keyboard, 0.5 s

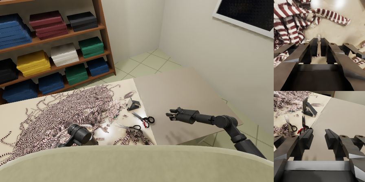R 226 767 424, -48 70 53, 74 1 67, 31. L -323 914 225, 1 100 -1, 94 0 33, 8. Base. Camera 943, -1 77 64, 100 2 0

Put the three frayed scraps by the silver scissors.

L> d43 r59 w52 i7 l4 x3
